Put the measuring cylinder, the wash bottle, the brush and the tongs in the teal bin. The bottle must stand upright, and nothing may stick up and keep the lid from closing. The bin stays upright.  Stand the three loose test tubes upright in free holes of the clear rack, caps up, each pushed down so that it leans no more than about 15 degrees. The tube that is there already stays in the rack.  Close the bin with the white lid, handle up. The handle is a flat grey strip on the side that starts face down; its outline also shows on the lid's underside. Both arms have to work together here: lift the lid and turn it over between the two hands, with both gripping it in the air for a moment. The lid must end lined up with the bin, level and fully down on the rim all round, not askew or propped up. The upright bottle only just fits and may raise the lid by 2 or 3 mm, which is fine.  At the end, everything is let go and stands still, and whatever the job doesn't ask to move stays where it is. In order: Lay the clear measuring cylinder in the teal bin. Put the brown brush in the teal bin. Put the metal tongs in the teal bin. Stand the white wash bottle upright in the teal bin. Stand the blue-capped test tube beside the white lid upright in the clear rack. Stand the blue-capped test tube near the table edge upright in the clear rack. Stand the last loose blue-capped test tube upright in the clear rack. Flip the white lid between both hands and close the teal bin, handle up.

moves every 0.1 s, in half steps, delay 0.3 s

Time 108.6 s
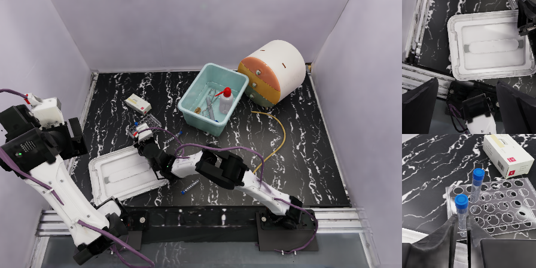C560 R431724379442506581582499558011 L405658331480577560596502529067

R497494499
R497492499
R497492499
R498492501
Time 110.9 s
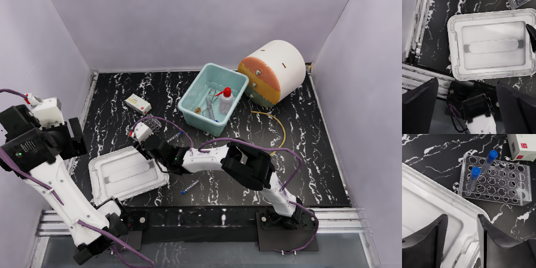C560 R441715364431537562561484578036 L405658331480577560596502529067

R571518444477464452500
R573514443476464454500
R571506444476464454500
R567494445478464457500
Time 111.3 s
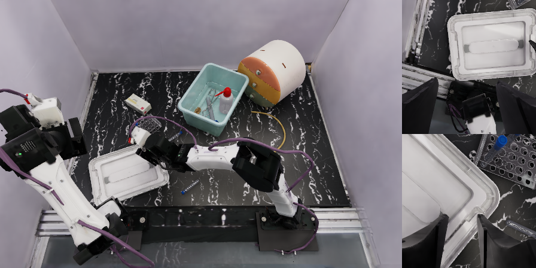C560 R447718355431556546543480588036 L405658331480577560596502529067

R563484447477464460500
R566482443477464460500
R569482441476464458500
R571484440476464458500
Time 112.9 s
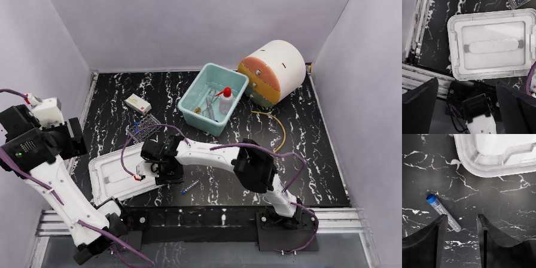C560 R476725330482598494477501597036 L405658331480577560596502529067

R539494464483490478500
R539494464483490478500
R537494463483490478500
R537494465484492480500
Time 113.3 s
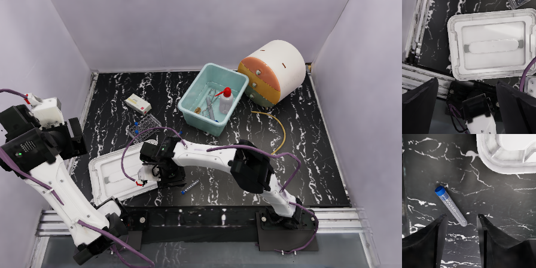C560 R479726328490599491471506596036 L405658331480577560596502529067

R535492469486494483500
R531490474488496486500
R526488478488498489500
R525488480488500489500
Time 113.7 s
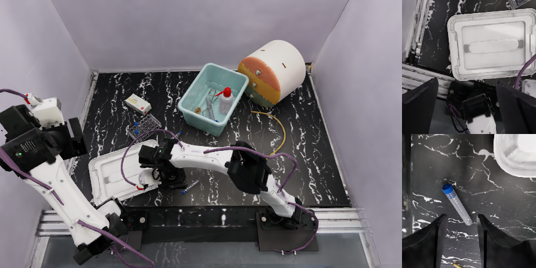C560 R480727326495599488467510594036 L405658331480577560596502529067

R525488480488500489500
R524488481488500489500
R520490484489502491500
R518492488493502493500
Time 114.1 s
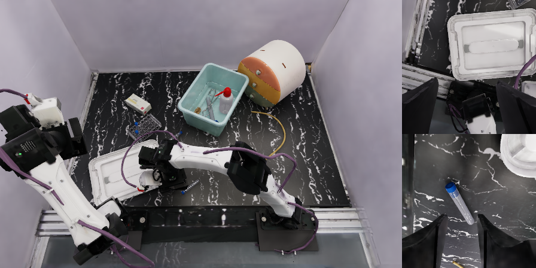C560 R481727325497599487466511594036 L405658331480577560596502529067

R516496492496502493500
R511498498
R504500499
R501500502
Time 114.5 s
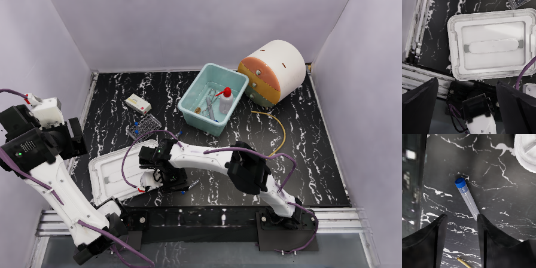C560 R483725323500599483467516593036 L405658331480577560596502529067

hold
hold
hold
hold
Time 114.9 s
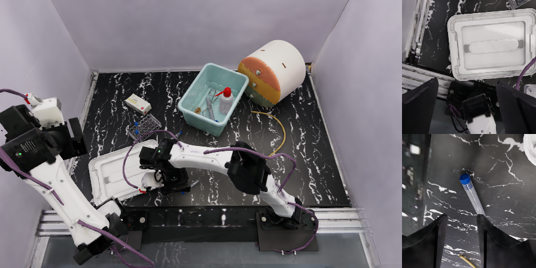C560 R484725322501598482467517593036 L405658331480577560596502529067

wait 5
R502516506
R506530508
R508532509
R513536508
R510534508
R510534508
R510532508
R508528509
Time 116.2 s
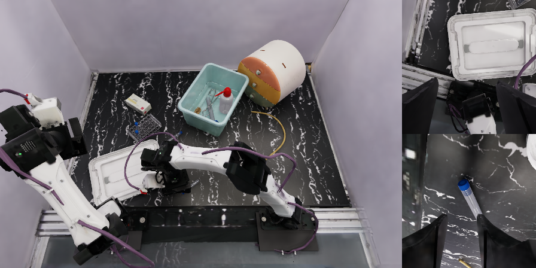C560 R484729322501598482467517593036 L405658331480577560596502529067

R508528509
R511528509
R513528508
R513524508
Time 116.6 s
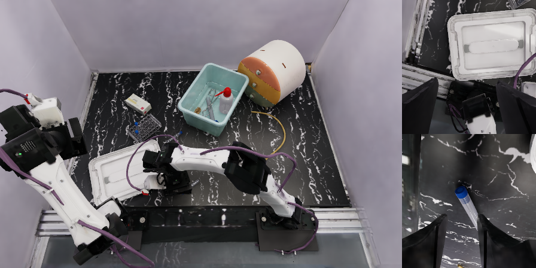C560 R485732322501598482467517593036 L405658331480577560596502529067

R510518508
R509514506
R511512505
R511512505
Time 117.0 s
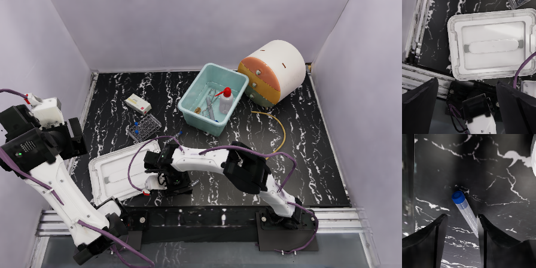C560 R485734323500598482467517593036 L405658331480577560596502529067

R512512504
R511510505
R508506504
R505502504
